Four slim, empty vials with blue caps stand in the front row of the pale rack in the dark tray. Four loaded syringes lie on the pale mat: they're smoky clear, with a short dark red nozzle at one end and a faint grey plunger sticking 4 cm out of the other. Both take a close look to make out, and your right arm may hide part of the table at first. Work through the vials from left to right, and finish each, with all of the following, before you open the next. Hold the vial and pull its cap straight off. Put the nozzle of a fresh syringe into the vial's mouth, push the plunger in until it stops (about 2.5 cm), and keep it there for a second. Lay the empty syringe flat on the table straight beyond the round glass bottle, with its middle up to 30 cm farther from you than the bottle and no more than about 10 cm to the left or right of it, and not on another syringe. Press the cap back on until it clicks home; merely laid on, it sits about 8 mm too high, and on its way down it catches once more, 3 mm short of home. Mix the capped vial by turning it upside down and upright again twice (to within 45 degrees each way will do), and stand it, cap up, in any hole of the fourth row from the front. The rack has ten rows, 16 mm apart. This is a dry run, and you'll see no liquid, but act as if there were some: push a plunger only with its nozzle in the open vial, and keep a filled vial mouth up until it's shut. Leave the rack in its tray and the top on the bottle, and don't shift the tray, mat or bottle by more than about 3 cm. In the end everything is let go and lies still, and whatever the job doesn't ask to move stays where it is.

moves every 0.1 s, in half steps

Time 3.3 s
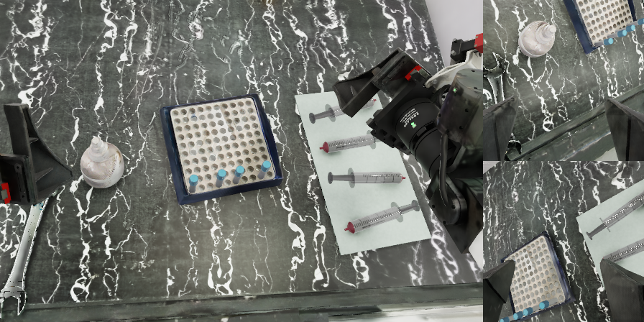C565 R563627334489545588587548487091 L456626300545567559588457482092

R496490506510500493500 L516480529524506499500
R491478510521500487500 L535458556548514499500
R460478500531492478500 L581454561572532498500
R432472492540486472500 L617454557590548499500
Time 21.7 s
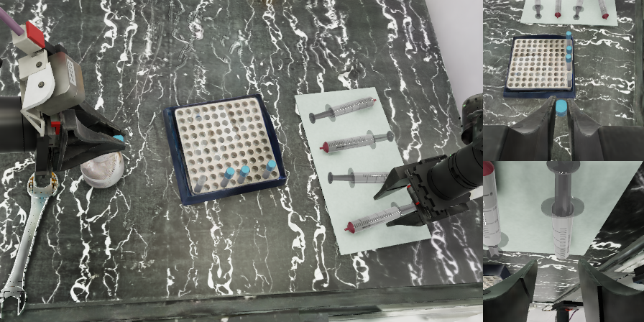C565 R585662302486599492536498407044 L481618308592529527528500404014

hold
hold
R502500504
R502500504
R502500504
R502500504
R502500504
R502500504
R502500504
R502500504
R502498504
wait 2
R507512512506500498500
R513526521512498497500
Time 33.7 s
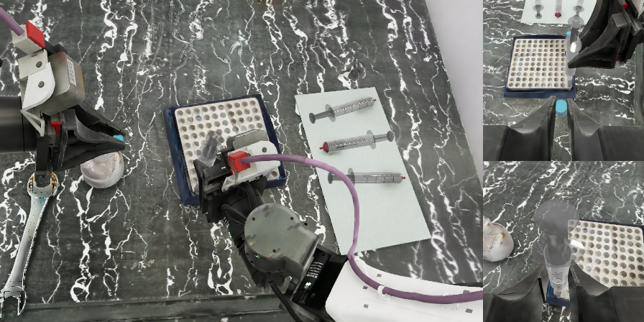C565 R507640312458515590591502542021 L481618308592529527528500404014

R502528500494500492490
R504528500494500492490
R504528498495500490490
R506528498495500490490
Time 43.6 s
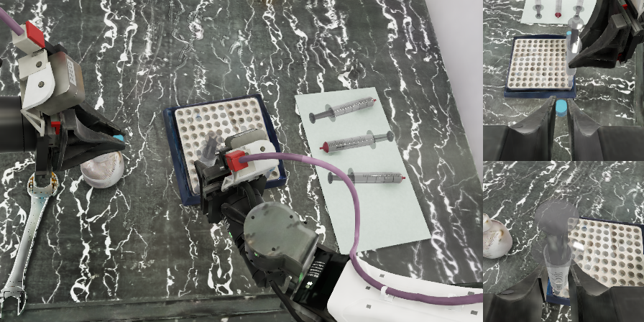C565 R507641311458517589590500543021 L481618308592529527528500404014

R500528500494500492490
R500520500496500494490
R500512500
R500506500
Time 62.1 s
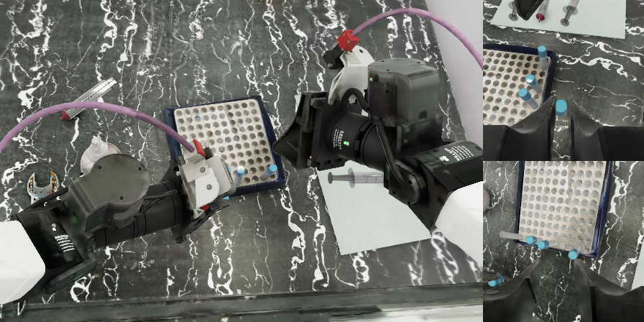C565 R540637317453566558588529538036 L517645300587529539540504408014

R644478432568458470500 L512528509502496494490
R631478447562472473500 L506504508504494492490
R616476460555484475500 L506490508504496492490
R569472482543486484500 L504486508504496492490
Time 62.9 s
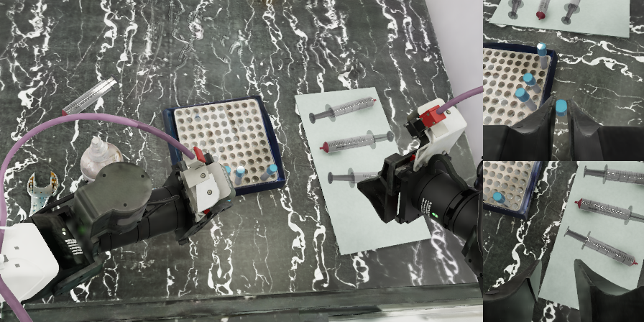C565 R569638307461558571587500549036 L517647301587527541541505409014

R488472507518492505500 L502498502
R488470507518492505500
R488470507518492505500
R489472509518494505500
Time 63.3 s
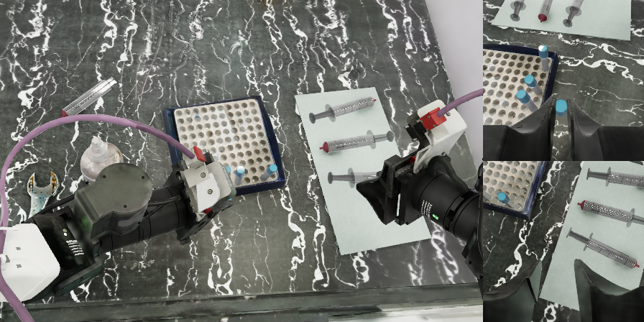C565 R568638307458556572586500551036 L518646301587526542542505409014

R491476510514496503500
R495482510510498503500
R498490508
R500496504
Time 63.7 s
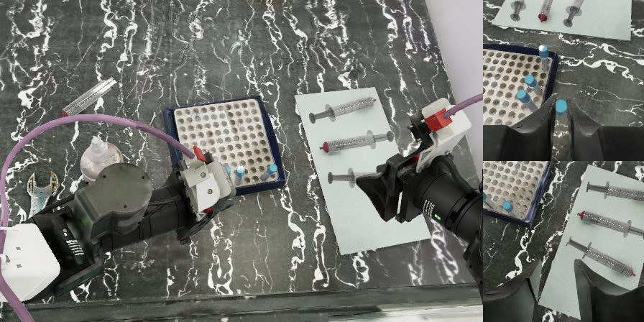C565 R567635308456551574585498552036 L518646301587526542542505409014

hold
hold
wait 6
L498486506500500492490
L495474514503500482490
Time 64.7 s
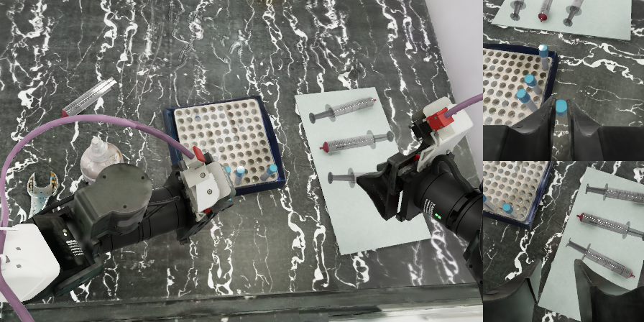C565 R567635309456551574585498552036 L517647301587526542542504409014

L480474527501496478490
L468476540501492476490
L455482552499488476490
L453484549499490476490
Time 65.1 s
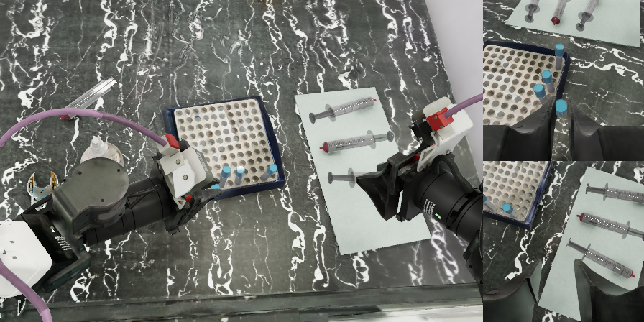C565 R567635309456551574585498552036 L512647306586519546547500412014

L453494545497490482490
L452504543495490486490
L464506532497492490490
L477508521496496494490
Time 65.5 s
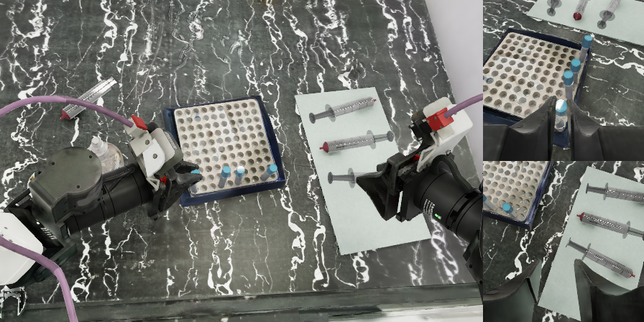C565 R567635308456551574585498552036 L505650312584518551553494415014

L491502510
L498496508
L496494508
L496494508
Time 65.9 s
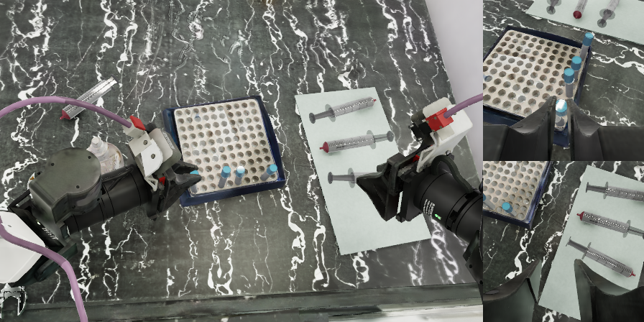C565 R567635308456552574586498552036 L505651312584517551552493415014

L494494508
L494494508
L494494508
L496494508
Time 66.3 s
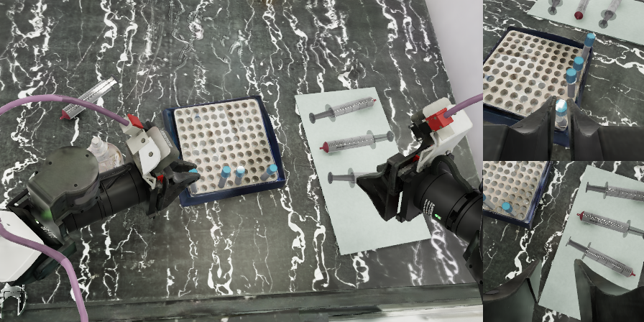C565 R567635308457552574586498552036 L504650313584517551553493415014

L498496504
hold
hold
hold
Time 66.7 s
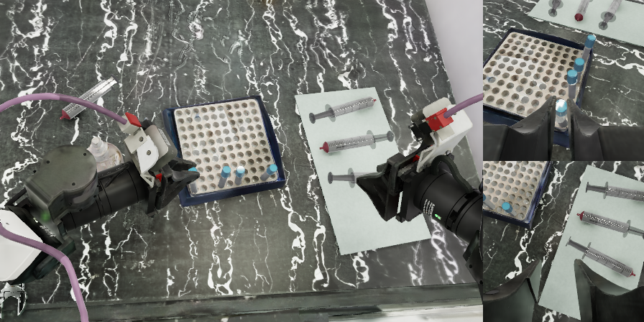C565 R567635308457552574586498552036 L504650313585516551552493415014

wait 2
L498502502
L496502504
L496502504
hold
L500508500498498502490
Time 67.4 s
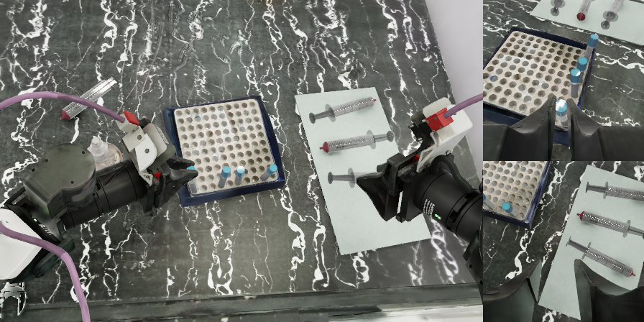C565 R567635308457552574586498552036 L503650314584516551553493415014

L500516498496498504490
L500522498496498504490
L500524498494498506490
L500518498
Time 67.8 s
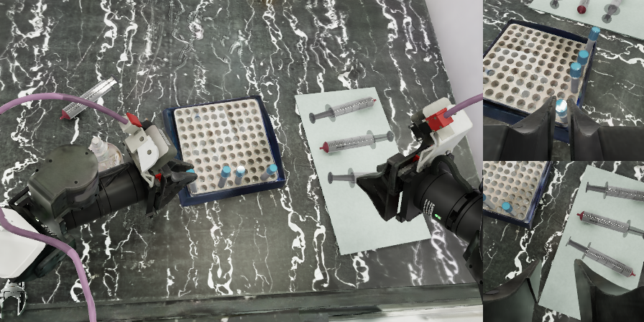C565 R567635308457552574586498552036 L503653313584518551553492416014

L500508498
L500506498
L500506498
L500506498
L500506498
L500506498
L500506498
L500506498
L498506500
L498506500
L500506498
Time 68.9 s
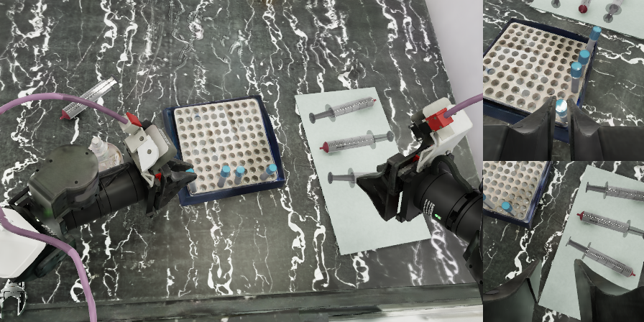C565 R567635308457552574586498552036 L503653314584519552554492416014

L500506498
L500504498
L500504498
L500504498
L500504498
L500504498
L500504498
L500504498
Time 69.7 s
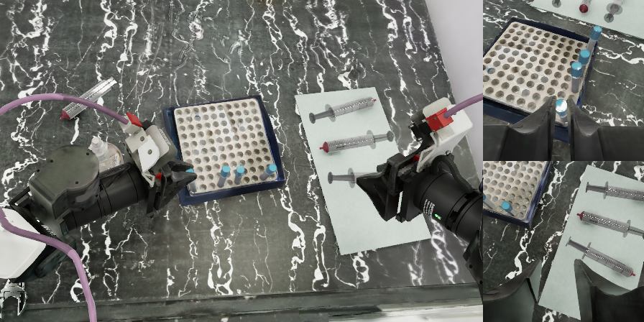C565 R567635308457552574586498552036 L503653314583519552554492416014

L500504498
L500504498
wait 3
L498512498500500506490
L496522500499498512490
L500524496501498516490
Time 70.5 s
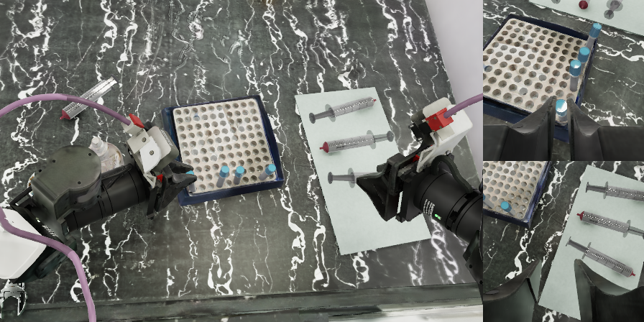C565 R567635308457552574586498552036 L503655313583521552554492416014

L506518494503500518490
L515510487507508514490
L521508477507518514490
L515510481503524510490
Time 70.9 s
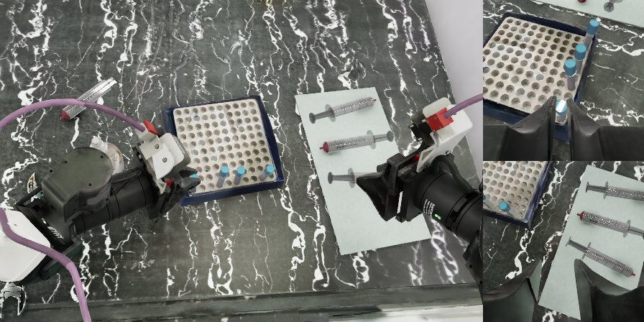C565 R567635308457552574586498552036 L505655312583525551553498415014

L509514482500528508490
L497522488494526508490
L486532491489522509490
L477548483483514515490
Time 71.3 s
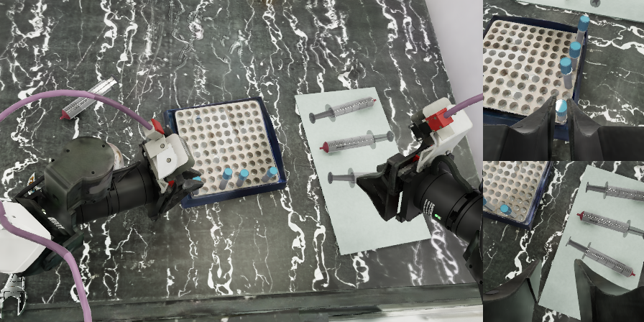C565 R567635308457552574586498552036 L506655311587526542544498410014

L469566472477510519490
L462582462473504525490
L454596455466502528490
L447614447460500534490
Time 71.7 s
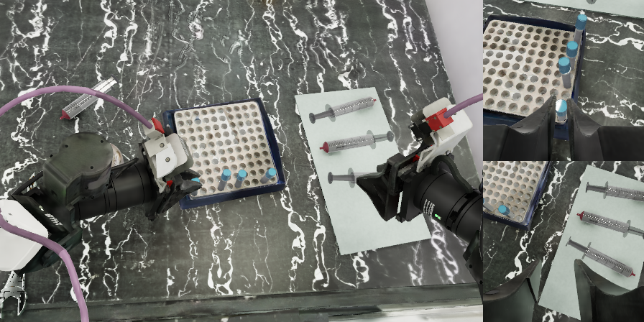C565 R567635308457552574586498552036 L506655310587528540542498409014

L439630439454500537490
L432646430448500541490
L424662420443498547490
L415678411437498553490
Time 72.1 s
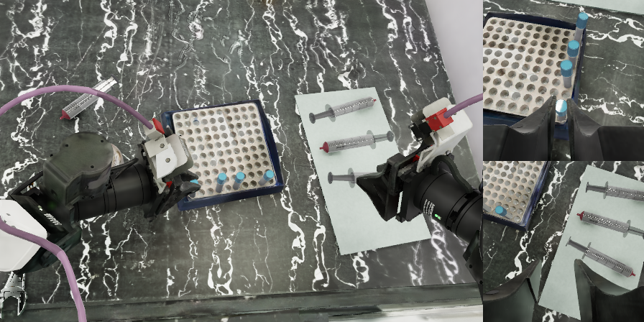C565 R567635308457552574586498552036 L505656310587529539542498409014

L409690403431498556490
L405698399429498558490
L400710392422496562490
L398710390422496562490
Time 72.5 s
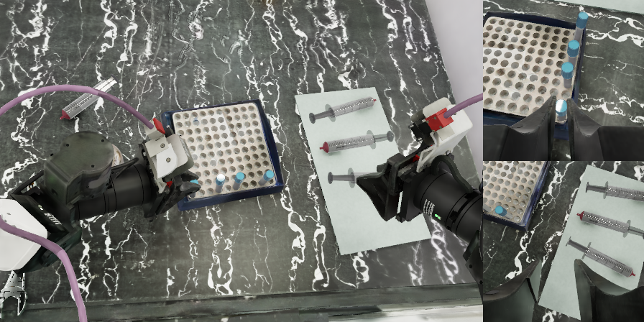C565 R567635308457552574586498552036 L506656310587529539541497409014

L398712388422496562490
L396712386422496562490
L396712386422496564490
L396710386422496564490
